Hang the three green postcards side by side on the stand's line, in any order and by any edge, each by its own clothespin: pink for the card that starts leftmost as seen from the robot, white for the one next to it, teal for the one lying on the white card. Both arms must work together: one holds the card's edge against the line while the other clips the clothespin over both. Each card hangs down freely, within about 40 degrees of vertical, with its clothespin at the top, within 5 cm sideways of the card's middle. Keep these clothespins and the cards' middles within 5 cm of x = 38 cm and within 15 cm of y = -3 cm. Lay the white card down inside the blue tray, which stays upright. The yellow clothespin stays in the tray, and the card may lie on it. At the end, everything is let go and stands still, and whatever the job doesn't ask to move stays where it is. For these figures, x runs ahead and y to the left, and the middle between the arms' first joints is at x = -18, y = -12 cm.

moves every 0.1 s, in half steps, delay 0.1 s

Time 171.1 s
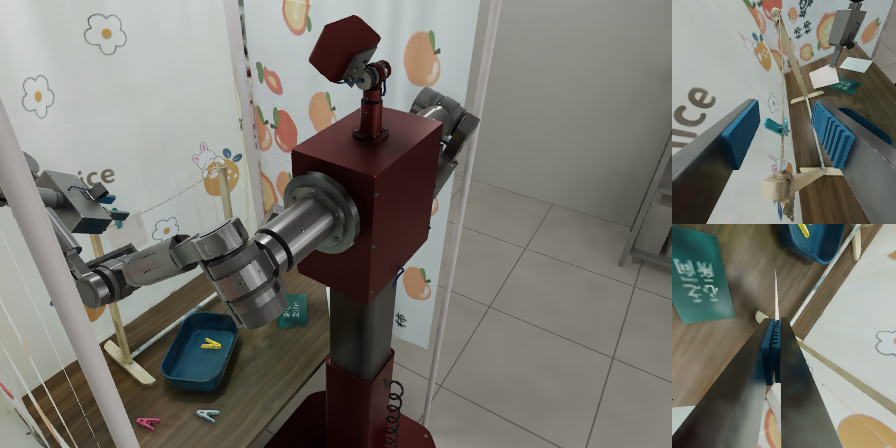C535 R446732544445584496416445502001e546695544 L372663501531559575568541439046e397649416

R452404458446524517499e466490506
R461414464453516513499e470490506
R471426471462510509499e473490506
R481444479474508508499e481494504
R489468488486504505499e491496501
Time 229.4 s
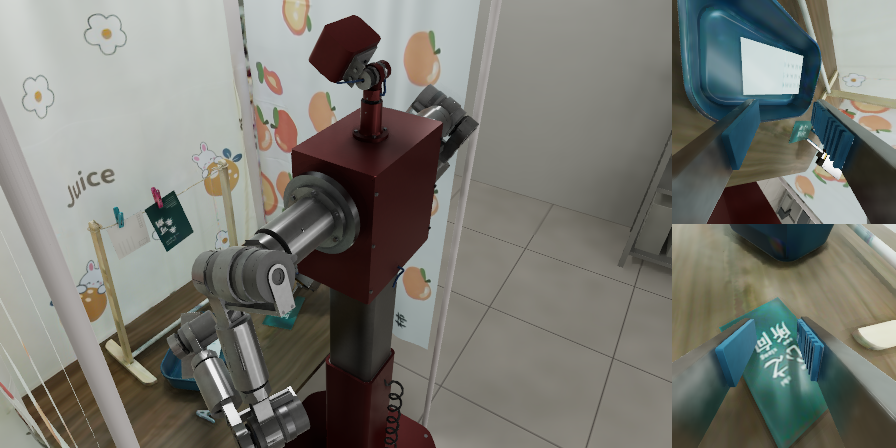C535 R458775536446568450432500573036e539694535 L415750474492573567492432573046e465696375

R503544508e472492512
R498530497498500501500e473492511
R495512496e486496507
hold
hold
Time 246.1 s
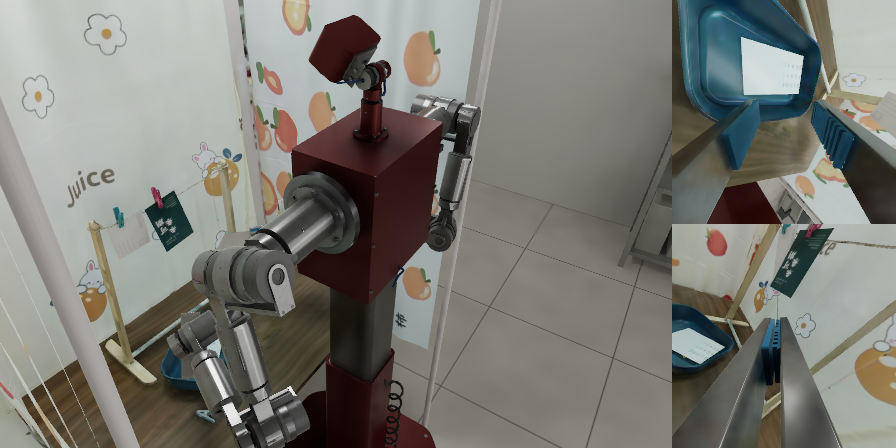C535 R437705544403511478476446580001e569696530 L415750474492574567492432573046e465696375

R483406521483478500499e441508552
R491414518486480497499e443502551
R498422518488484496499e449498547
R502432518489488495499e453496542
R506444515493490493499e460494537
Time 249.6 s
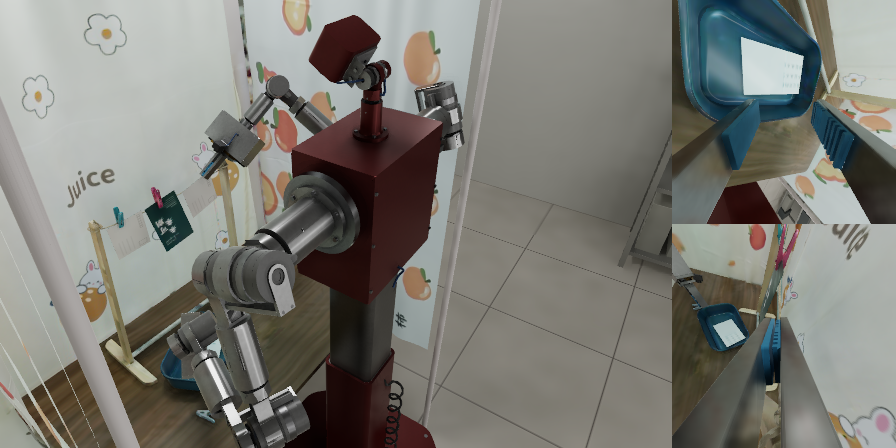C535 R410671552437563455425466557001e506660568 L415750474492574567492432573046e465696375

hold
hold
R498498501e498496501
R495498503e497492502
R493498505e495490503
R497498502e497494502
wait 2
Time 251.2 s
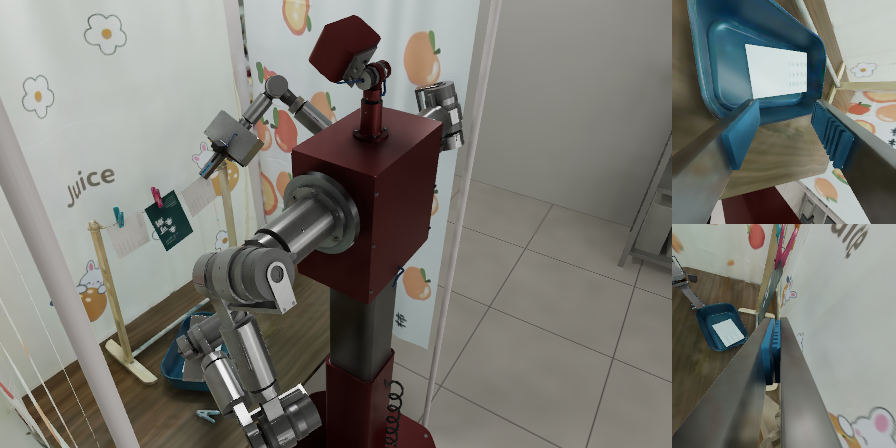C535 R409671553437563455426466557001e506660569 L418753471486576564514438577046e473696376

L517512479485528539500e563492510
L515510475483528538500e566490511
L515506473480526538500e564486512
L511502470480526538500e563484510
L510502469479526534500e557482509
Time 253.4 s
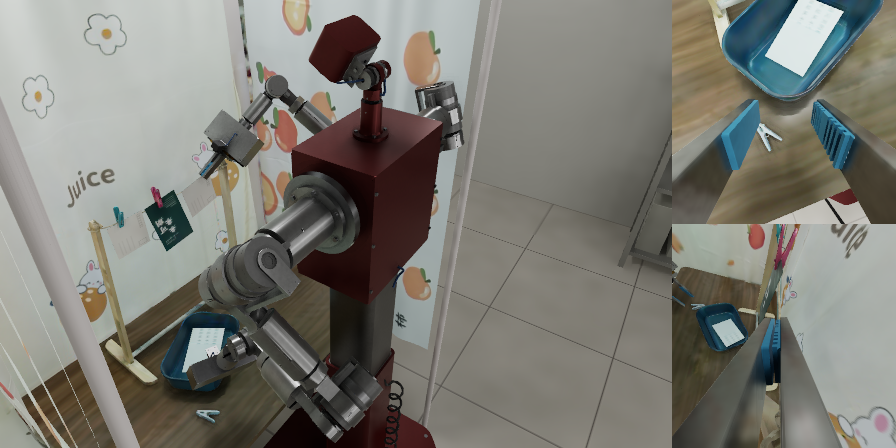C535 R409671553437563455426466557001e506660569 L423761454464584540587514547046e498690380

L501528477465550526500e495502496
L500528476463552528500e497502495
L500528476459556528500e497502495
L501526477457558529500e495502496
L500522478457560529500e497500495
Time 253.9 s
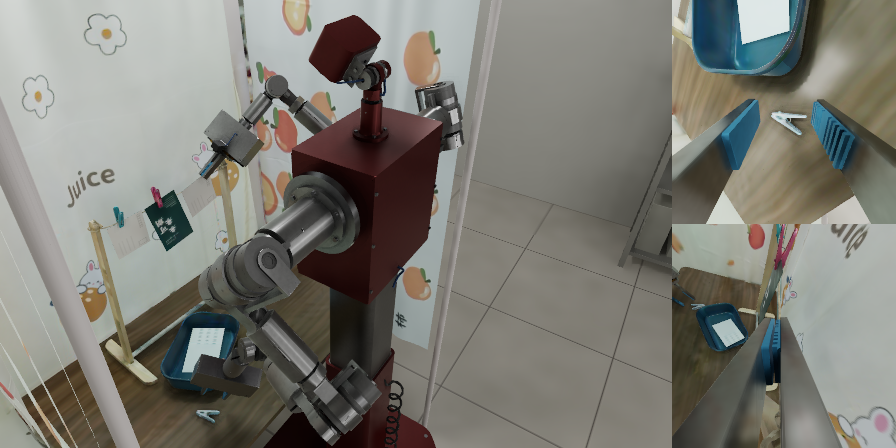C535 R409671553437563455426466557001e506660569 L424768448459587528589545489046e497690379

L500520478456562528500e497500495
L499518481456564528500e495502496
L499514484455564526500e495502496
L498512487456562525500e495502496
L499510491458560524500e495502496
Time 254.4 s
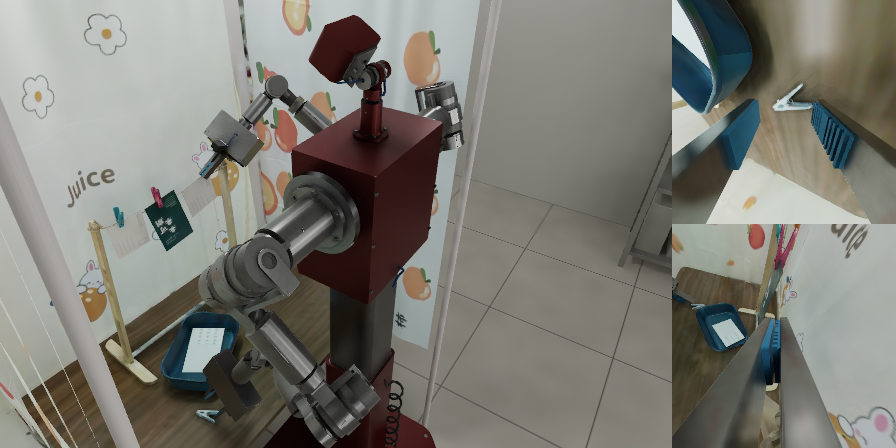C535 R409671553437563455426466557001e506660569 L424773443452586518550544426046e496690378

L500508493458558524500e495502496
L502506496461556521500e497500495
L501504497465552519500e498500497
L502502499468546517500e496500498
L501502502470540516500e496502498
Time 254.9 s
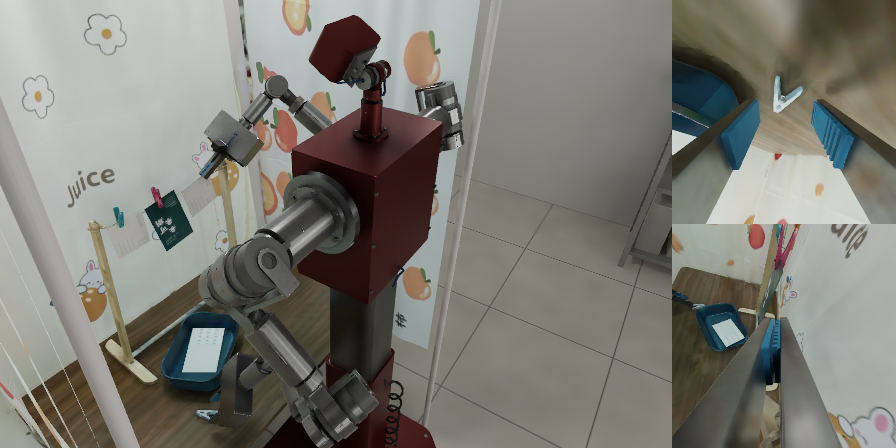C535 R409671553437563455426466557001e506660569 L424775442444581515499518402046e495691377

L501502502476534514500e497502499
L501500502481528511500e499500498
L501500502486520507500e499500498
L501500502492510506500e498500501
Le500500500
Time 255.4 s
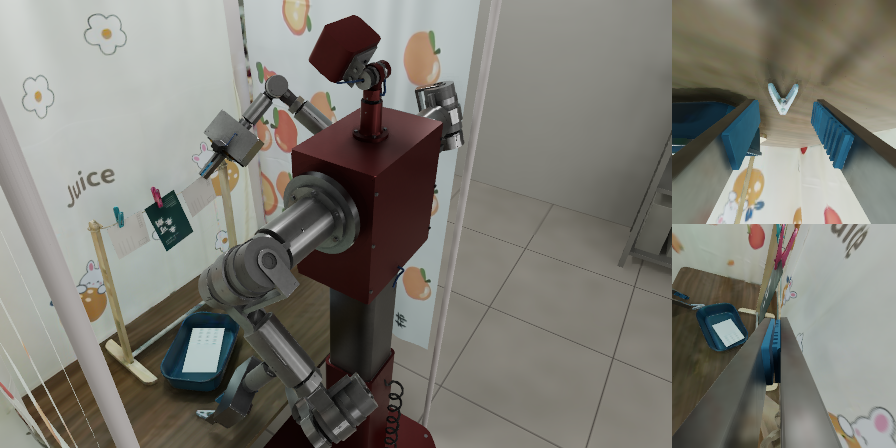C535 R409671553437563455426466557001e506660569 L425775442440579515476501403046e494691376

hold
hold
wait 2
L492506503
L485516506
L478518507
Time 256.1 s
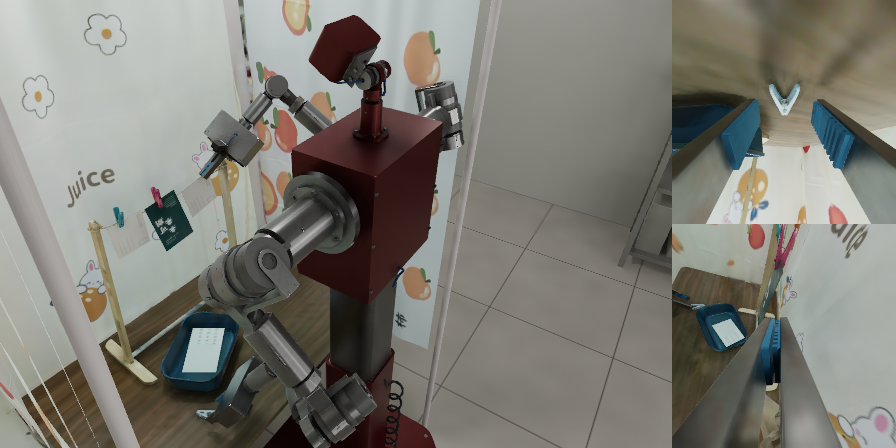C535 R409671553437563455426466557001e506660569 L423777443440579515475500403046e493691377

L478518507
L478518507500498500500
L487510506
L492510503
L492516503e478508500
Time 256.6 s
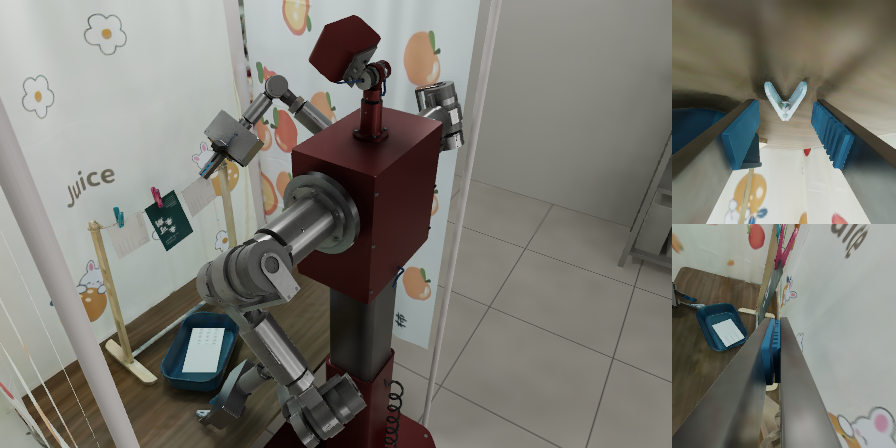C535 R409671553437563455426466557001e506660569 L419781444440579514476499403046e489694380

L494510502500500500463e482506498
L496502501500500500463
L500500500500500500484
L500500500500500500495
L500500500500500500495
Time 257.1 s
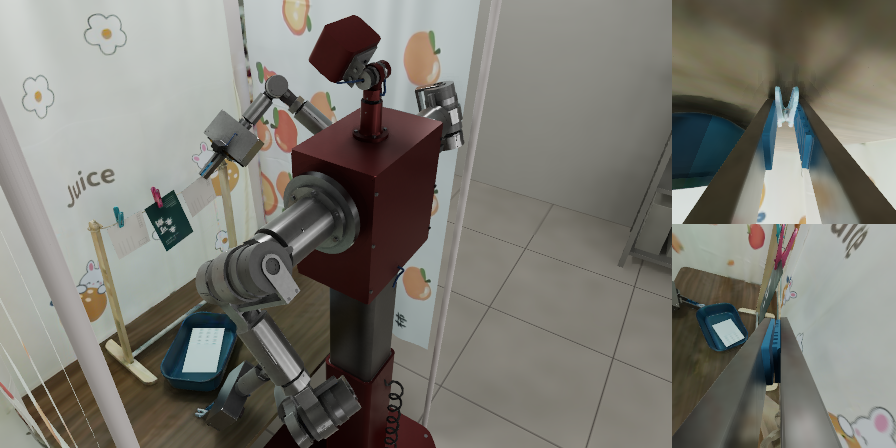C535 R409671553437563455426466557001e506660569 L418782444440579514477500403015e487694380

L500500500500500500495
L500494500500500500505
L500488500
L500474500
L500462500
L503446501
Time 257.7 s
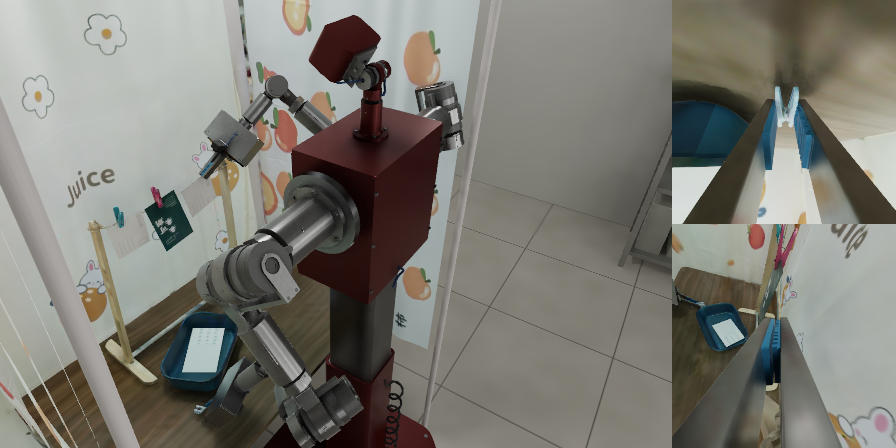C535 R409671553437563455426466557001e506660569 L418777445440579515477500403015e489694379

L502434499
L502460499
L503490501
L502500499
hold
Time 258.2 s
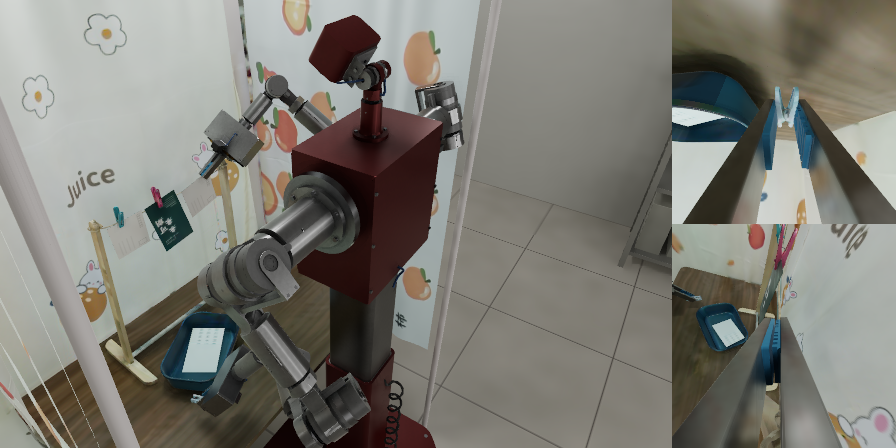C535 R409671553437563455426466557001e506660569 L418768444440579515477500403015e491693378

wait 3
L497500502502498499500e497502502
L485500503505492497500e490506507
L469496504509482496500e480510516
L455492509514474495500e471516525
L445490516519466492500e460518534
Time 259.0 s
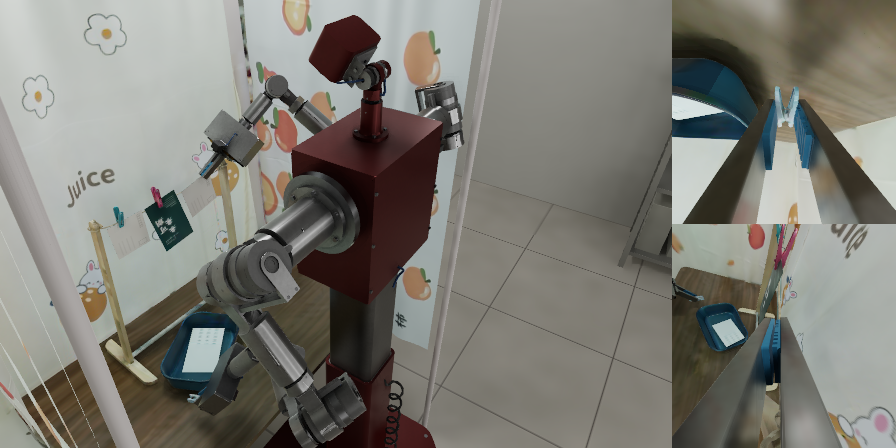C535 R409671553437563455426466557001e506660569 L413768446441580513488507401015e487694381

L437486521522460490500e452520543
L434478531527456486500e443520548
L433472541532454483500e435518554
L434464552535452481500e430512560
L439454566537452477500e424508566
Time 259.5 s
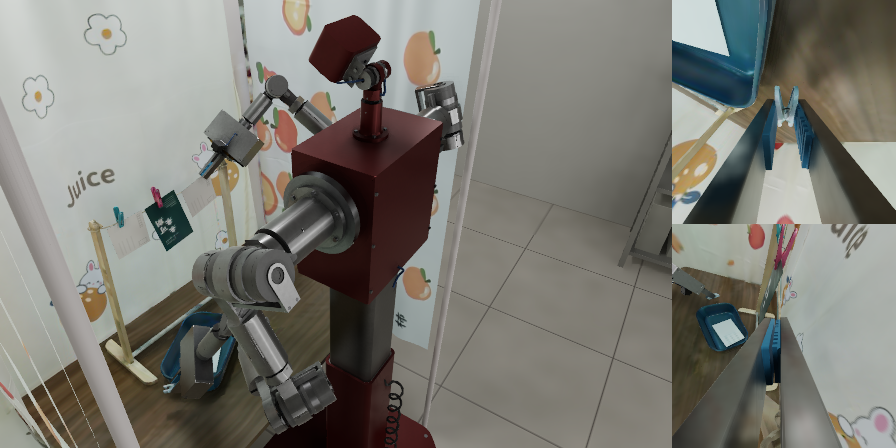C535 R409671553437563455426466557001e506660569 L396762454448585511531531410015e472698393

L445442579539454476500e419500570
L453428590541458472500e416492569
L463414598542462469500e416484569
L473400606543466468500e418476571
L484386608542474466500e421468569
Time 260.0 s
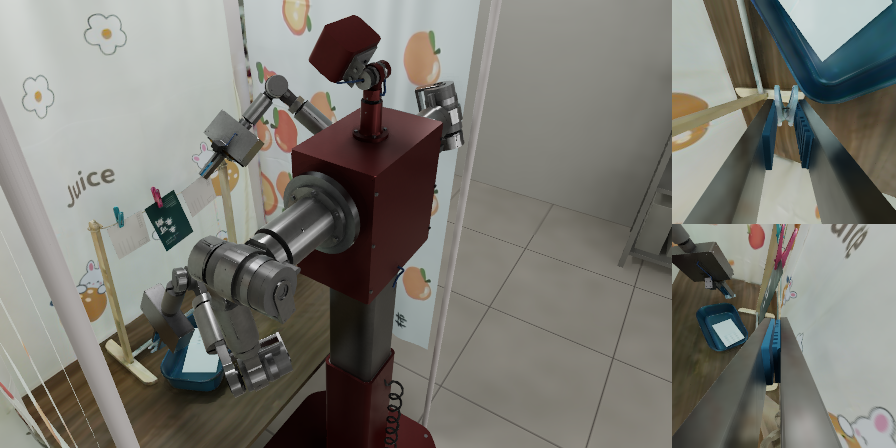C535 R409671553437563455426466557001e506660569 L385742478466590528571544446015e451695411

L496372604538480467500e422460567
L508362601536486468500e426452565
L517356592533492470500e431448559
L525354580530496473500e438444554
L533358567526502475500e445442550
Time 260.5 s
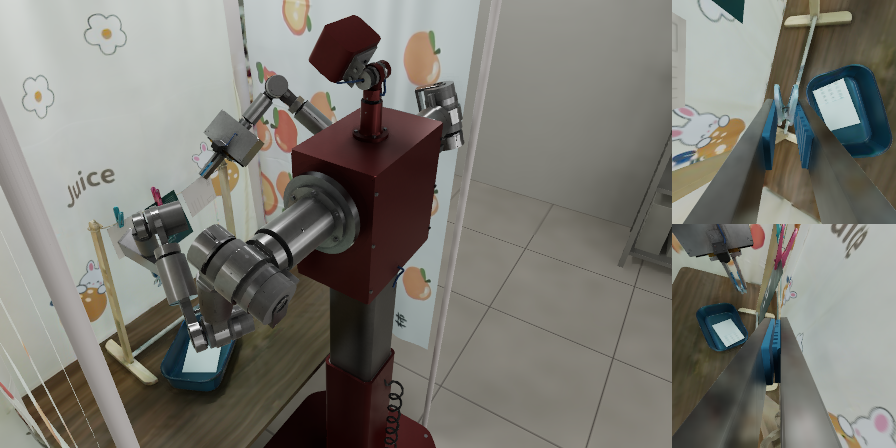C535 R409671553437563455426466557001e506660569 L388707503487584553589533469015e432684427

L538366552521506478500e451440545
L540376538516508482500e457442539
L541390528511508485500e465446534
L537408518509508489500e473454528
L530428511509508492500e480464521
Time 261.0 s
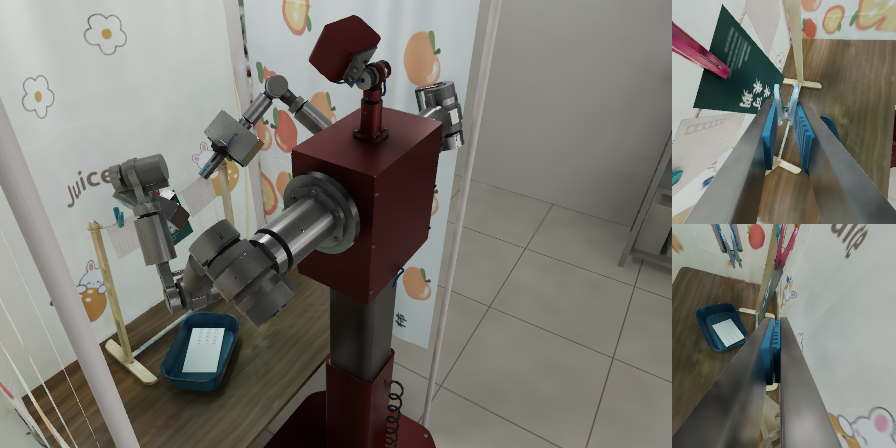C535 R409671553437563455426466557001e506660569 L399676512504577564592522467015e422671437

L523448506505506494500e486474512
L514470503e491484508
L504488502e498494504
L500498500
hold
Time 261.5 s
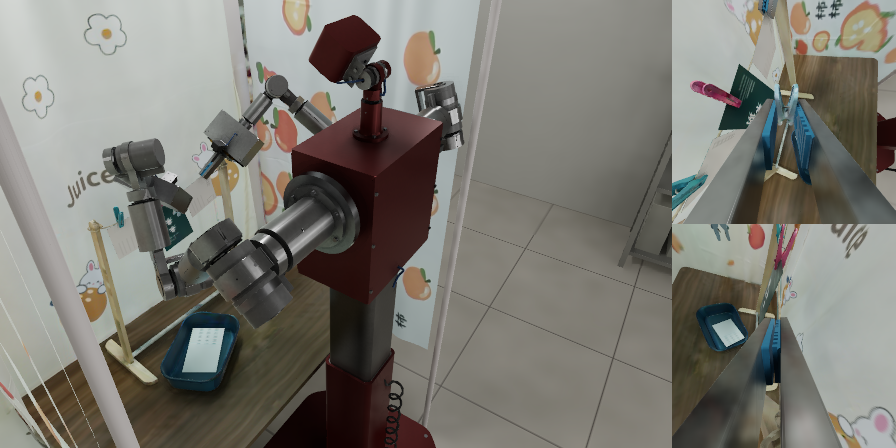C535 R409671553437563455426466557001e506660569 L402669513508575566591521465015e419665439

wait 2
L504498509503506501500e497498499
L511494531507518503500e488490496
L521488556511530502500e477480494
L528482573517538500500e468472493
L527474578525538498500e464466490
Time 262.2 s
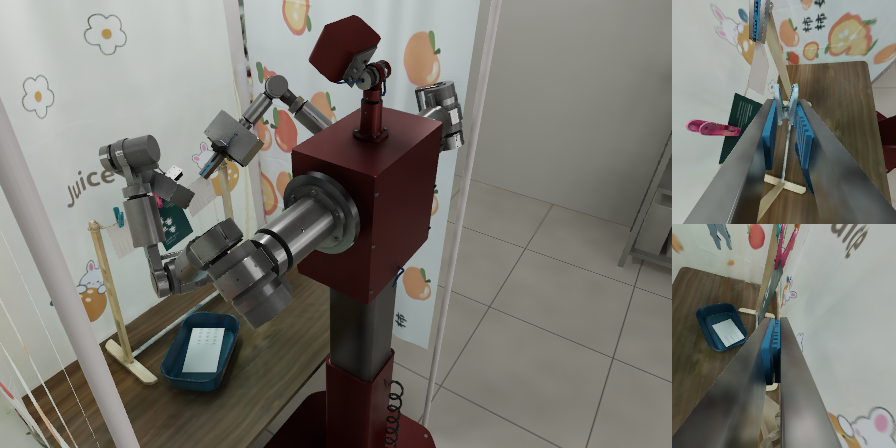C535 R409671553437563455426466557001e506660569 L407667524522569569582525449015e416662438

L519468577527532494500e463462489
L504466570528522491500e466460489
L489464558527512489500e470464489
L479468543523506491500e477472491
L482480527514502495500e487482495
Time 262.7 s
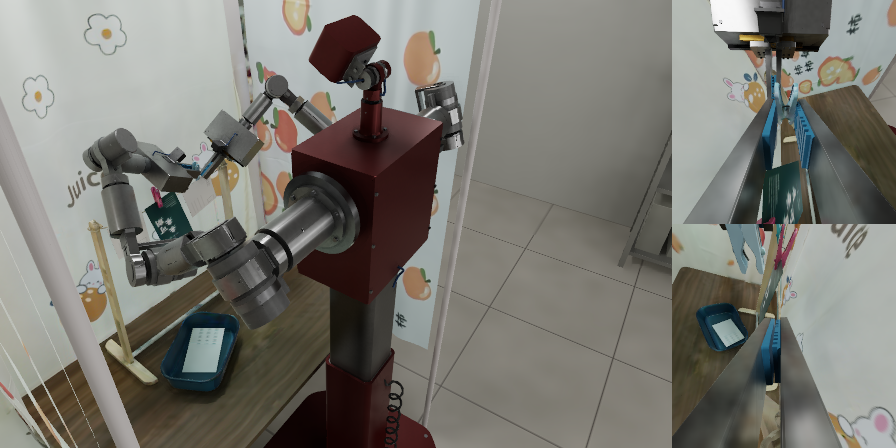C535 R409671553437563455426466557001e506660569 L407658541540549578574534442015e408654436

L492492510e494492499
hold
hold
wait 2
L498510504e502502499
L492530513e502504499
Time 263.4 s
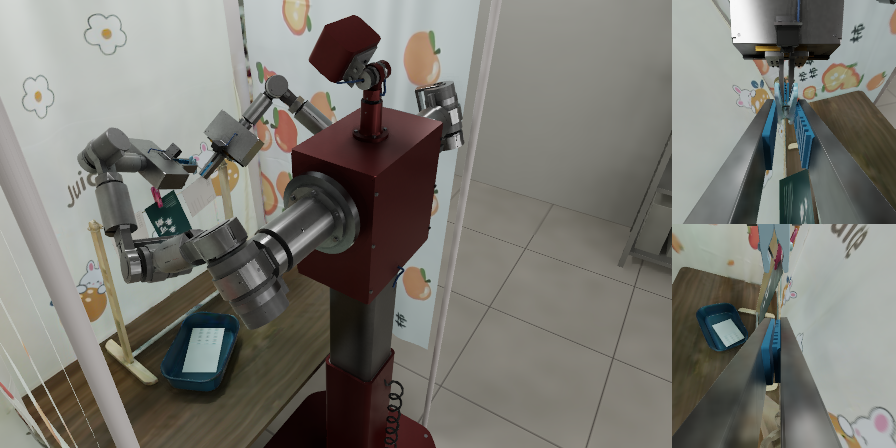C535 R409671553437563455426466557001e506660569 L405658542540547579574534442015e407652435

L490534514e500502500
L495518506e500502500
L500504500
hold
hold
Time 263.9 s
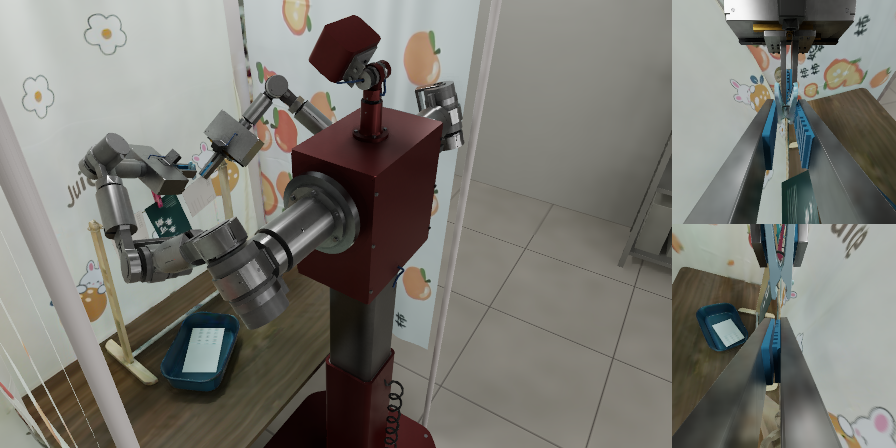C535 R409671553437563455426466557001e505660569 L404662544540547579574534442015e407652435

hold
L501502502
L501504502
L500504500
L500504500
L500504500
L501506502
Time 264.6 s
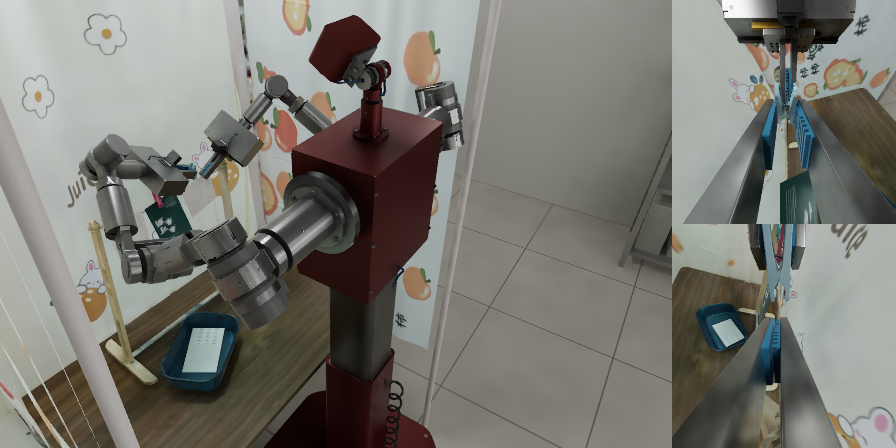C535 R409671553437563455426466557001e505660569 L404663544540547579574534442015e407653435

L499506503
L498504501
L498504501
L499504503
L499504503
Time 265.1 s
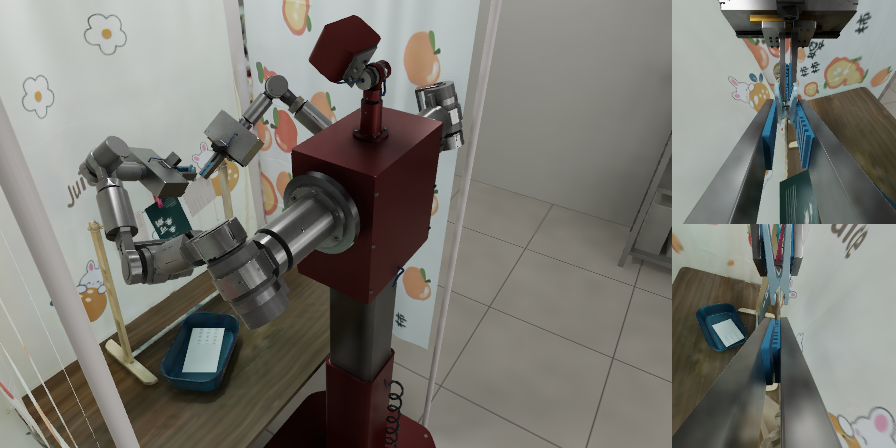C535 R409671553437563455426466557001e505660569 L404665544540547579574534442015e407653435

L501504502e494500492
L500504500e493498490
L498506501
L498504501
L501502502
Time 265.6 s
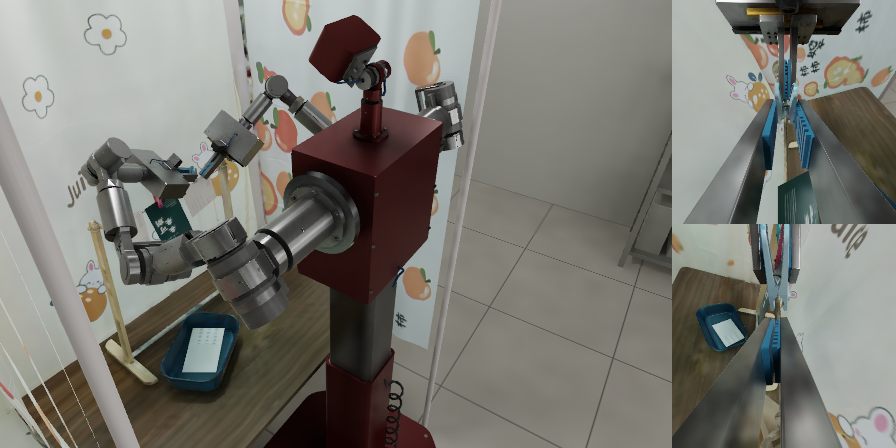C535 R409671553437563455426466557001e505660569 L404666545540547579574534442015e407653435

L499504503
L498506501
L498504501
hold
L501502502
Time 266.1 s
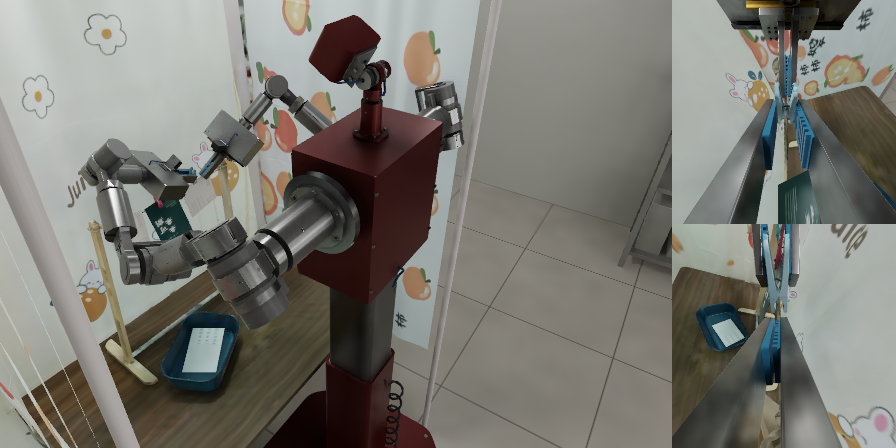C535 R409671553437563455426466558001e505660569 L404667545540547579574534442015e407653435

L501504502
hold
L498502501
L498504501
L499506503
L499506503
L499504503
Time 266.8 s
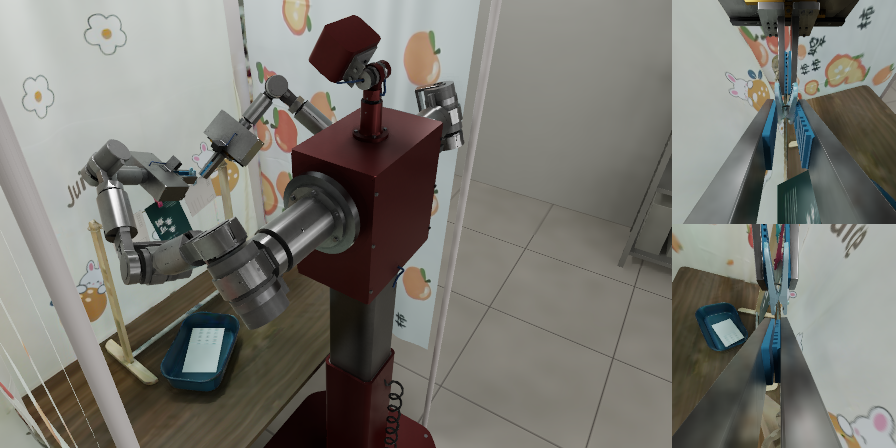C535 R409671553437563456426466558001e505660569 L403668545540547579574534442015e407653435

L499504503
L499506503
L500506500e494498492
L500502500e493498493
L498502501
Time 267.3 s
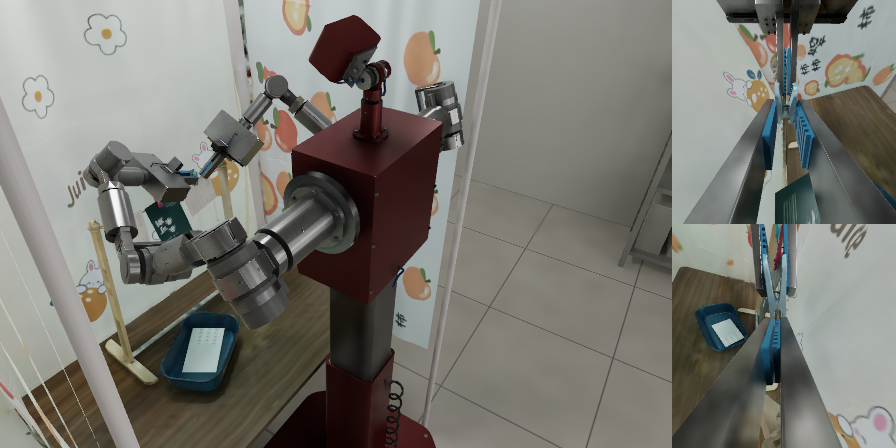C535 R409671553437563456426466558001e506660569 L404669546540547579574534442015e407653435

L499504503
L499506503
L501504502
L500502500
L498504501
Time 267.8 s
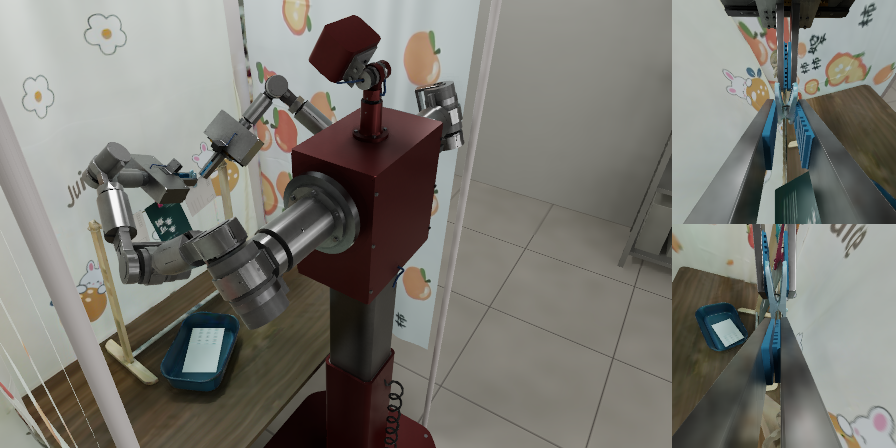C535 R409671553437563456426466558001e506660569 L403670546540547579574534442015e406652435

L499504503
L499504503
L498506501
L500500500
L500500500
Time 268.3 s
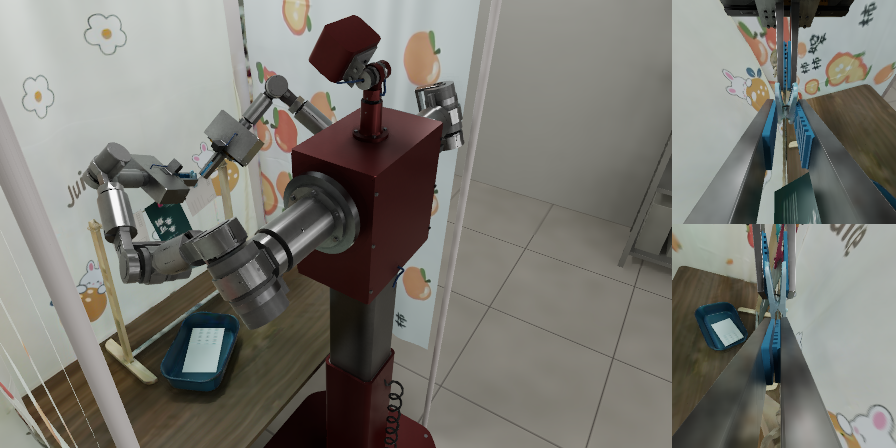C535 R409671554437564456426466558001e506660569 L403670547540547579574534442015e407652435

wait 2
L500502500
L498504501
L499506503
L499506503
L498504501
L500500500
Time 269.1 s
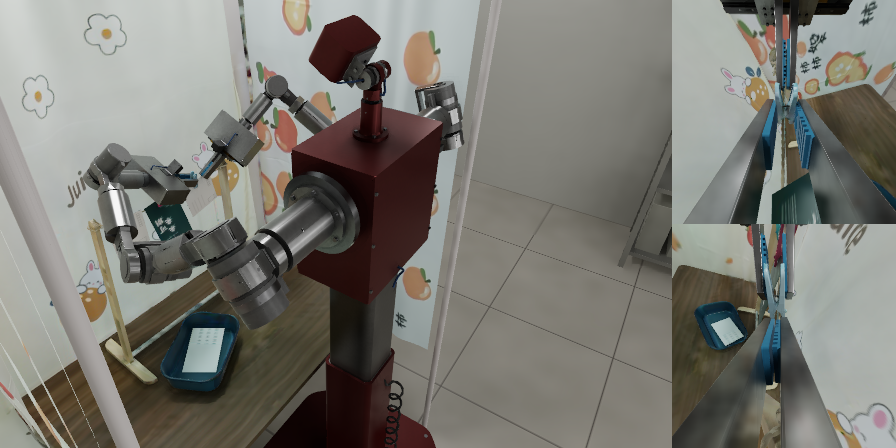C535 R409672554437564456426466558001e506660570 L403671547540547579574534442015e407652435

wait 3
L500502500
R500502500
hold
R500502500e509496523 L500502500
R500504500e511496527 L500504500
R499504503
R500500500 L500500500
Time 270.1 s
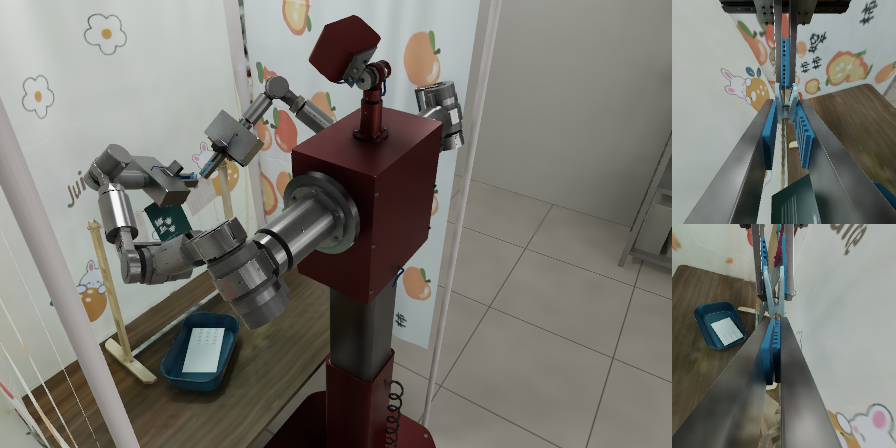C535 R409672554436564456426466558001e507660572 L403671547540546579574535442015e407653435

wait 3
R500502500 L500502500
R500502500
R500504500 L500502500
L500504500
R500500500 L500500500
L500500500
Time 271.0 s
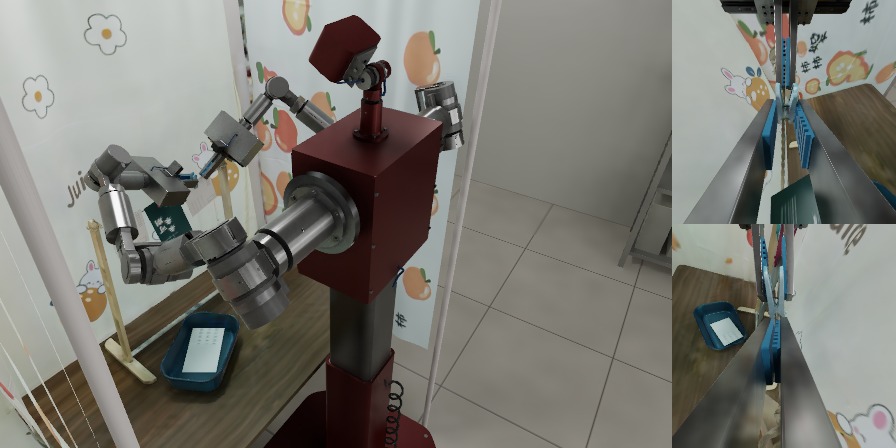C535 R409672554436563456426466558001e507660572 L403672547540546579574535442015e407653435

hold
L502500499
L501498497
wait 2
L503498501500500500532
L503498501500500500532
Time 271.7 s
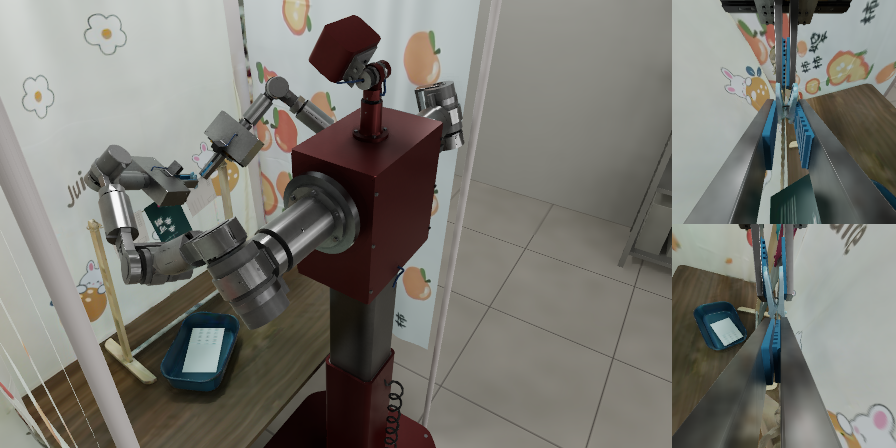C535 R409672554436563456426466558001e507660572 L403672547540547579574534442032e407653435

L500500500500500500514
hold
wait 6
R500500500500500500535
R500500500500500500535
R500500500500500500517
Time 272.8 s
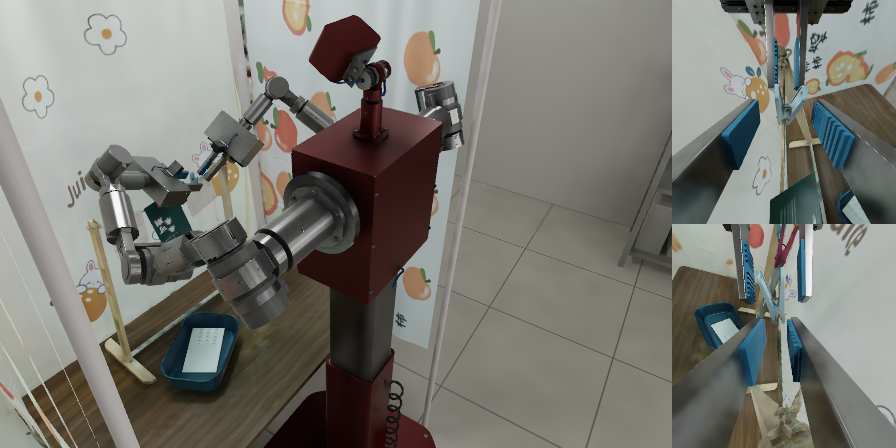C535 R409672554436563456426466558035e507660572 L403672547540547579574535442046e407653435

hold
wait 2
R509484503 L502486496
R522468507 L506472491
R518474502 L507474488
R509488499 L507478488
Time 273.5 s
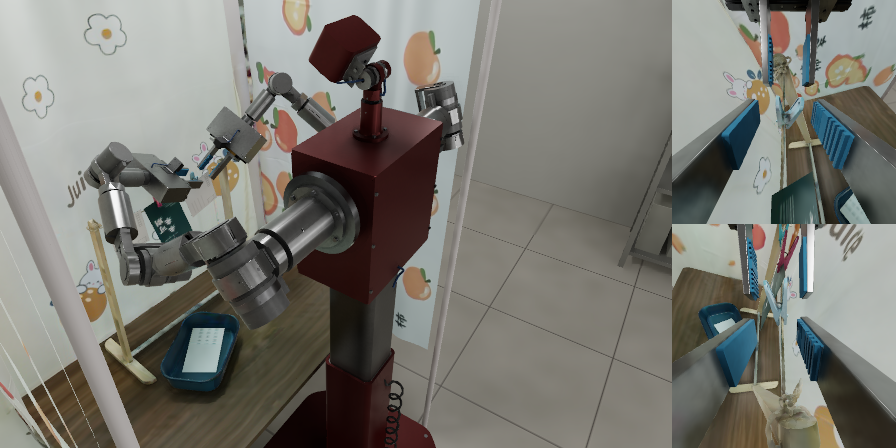C535 R412668554437563456426466558035e508659573 L404668546540546579574534443046e406653434

R507494495e510498518 L506482491
R508494497e512498521 L506482491
R507496500 L506484491
R504496499 L504490495
R503496498 L504492495
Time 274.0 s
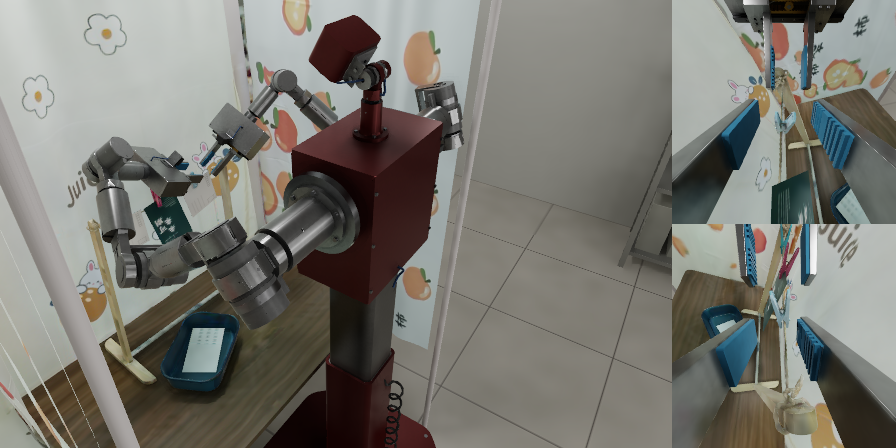C535 R413666553437563456426466557035e509659576 L406663544540546579574535443046e405653432

R503496498 L503490493
R503498498 L503490493
R503498501 L504490495
R502498499e507496514 L504490495
R502498499e507496514 L504492495
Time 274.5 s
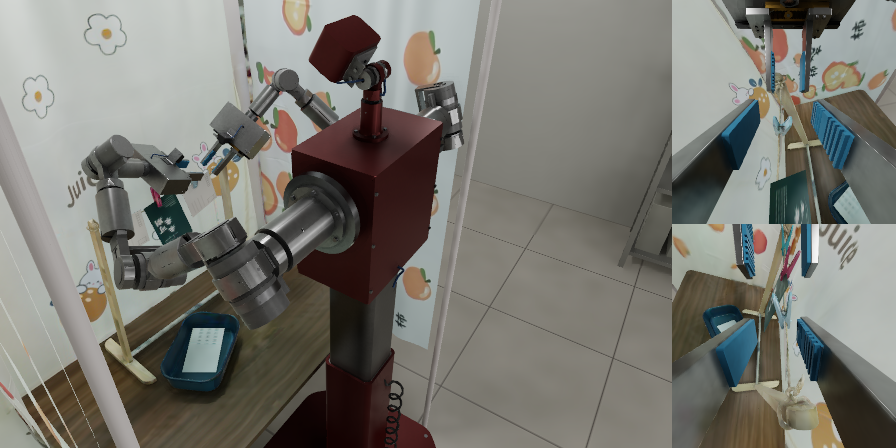C535 R414666552437563455426466558035e509659576 L407660542540546579574535443046e405653432

R503498501 L504494495
L502494496
R502498499 L503496498
L503496498
R503498501 L501496497
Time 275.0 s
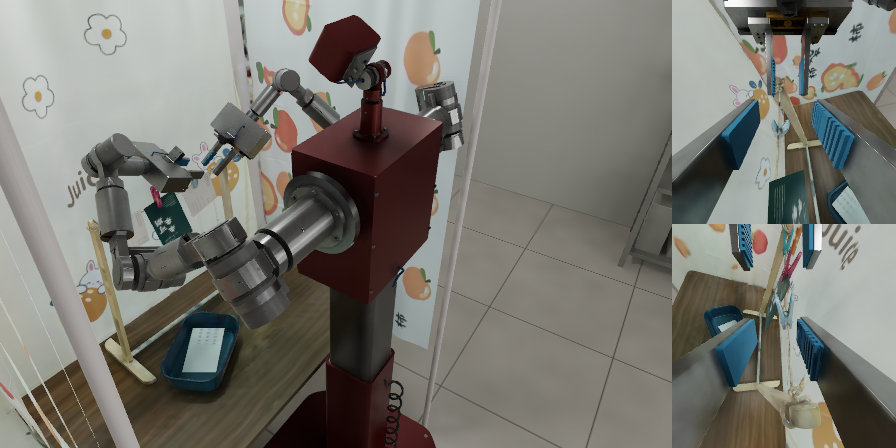C535 R414665552437563455426466557035e510659578 L408659541540546579574535443046e404653431

L501496497
L501496497
R500498500 L502496499
R502498499 L502496499
L501496497
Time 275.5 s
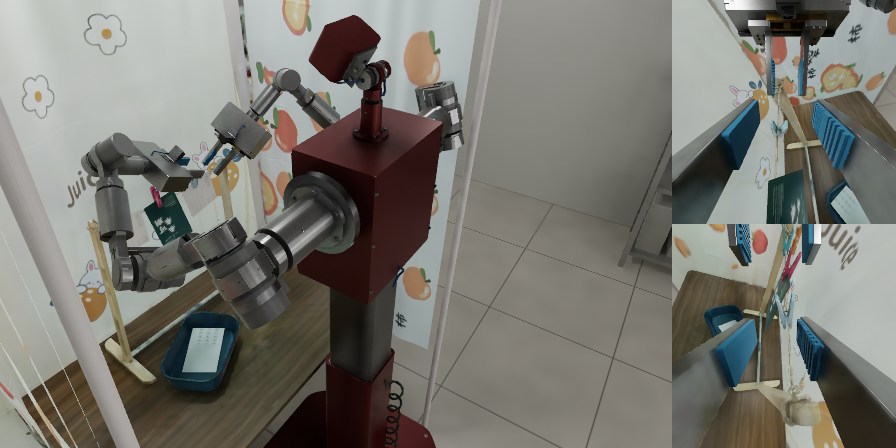C535 R415665552437563456426466557035e510659578 L408658541540546579574534443046e404653431

L502496496
R502498499 L503496498
Re504498509 L502496499
Re505498511 L501496497
R502498499 L501496497
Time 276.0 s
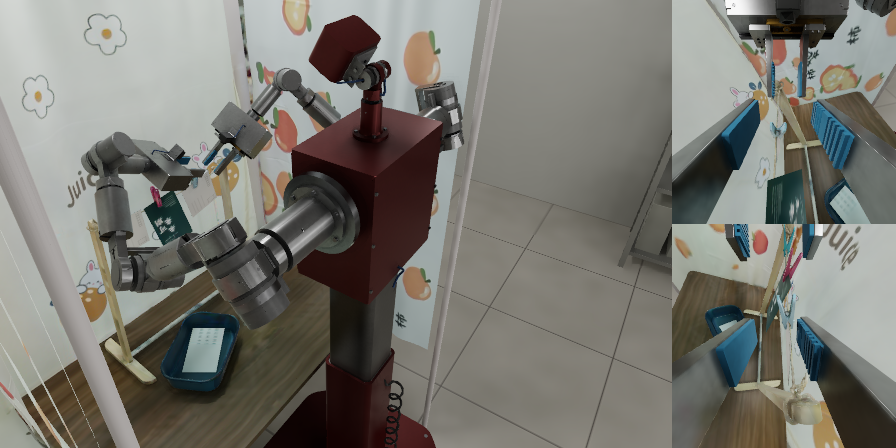C535 R415665552437564456426466558035e510659579 L409657540540546579574534443046e404653431

hold
hold
hold
hold
hold
hold
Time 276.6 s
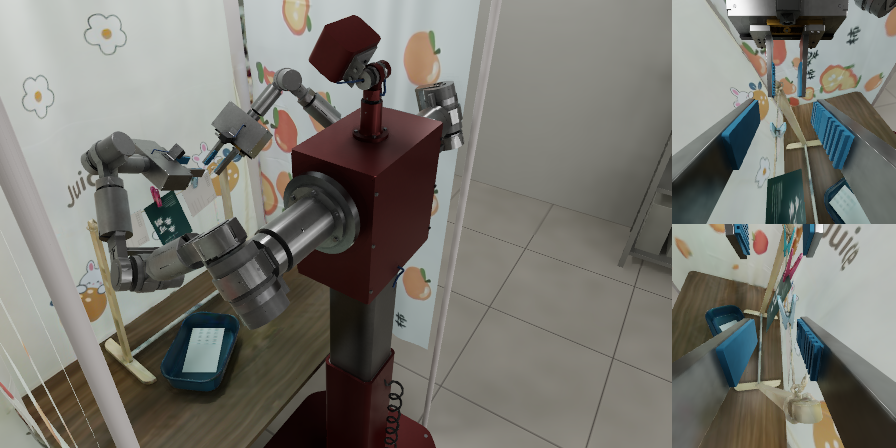C535 R415665552437564456426466558035e510659579 L409657540540546579574534443046e404653430

hold
hold
hold
hold
hold
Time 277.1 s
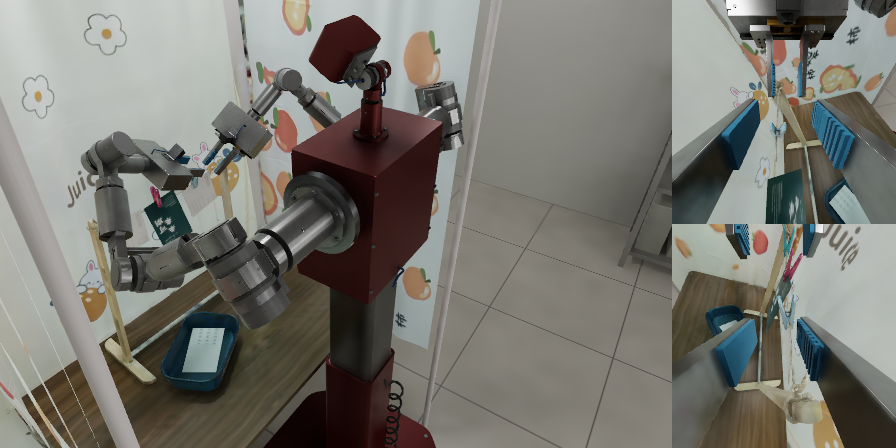C535 R415665552437564456426466558035e510659579 L409657540540547579574534443046e404653430

hold
hold
hold
hold
hold
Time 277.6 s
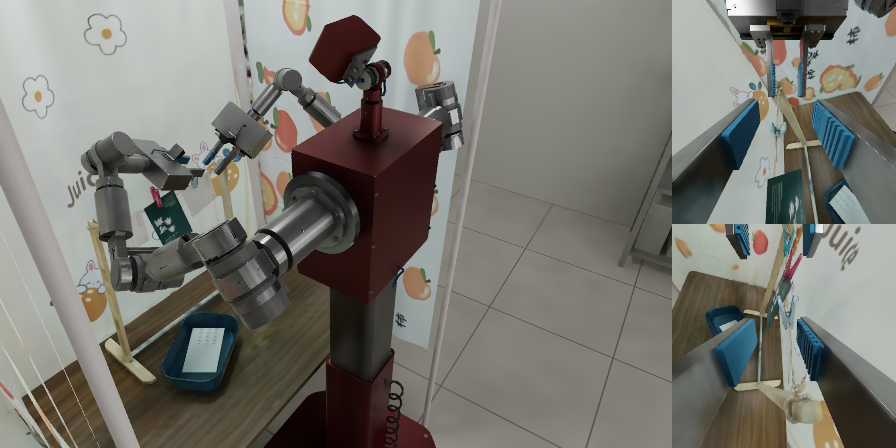C535 R415665552437564456426466558035e510659579 L409657540540547579574534443046e404653430

done
